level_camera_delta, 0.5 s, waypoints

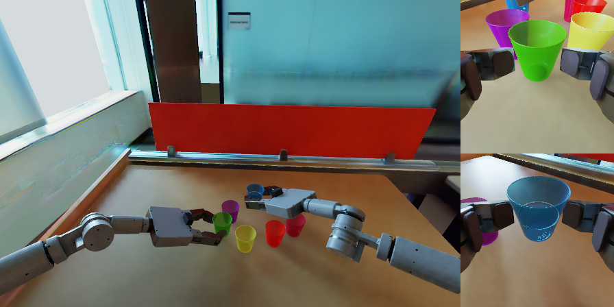R 112 662 768, -52 46 72, 82 3 57, 56. L -42 702 625, 77 48 42, 46 3 -89, 50. Base. Camera 755, 0 50 87, 100 0 0

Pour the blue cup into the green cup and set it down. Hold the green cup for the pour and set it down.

R492473492500494501474 L500500500500500500481 B500500500
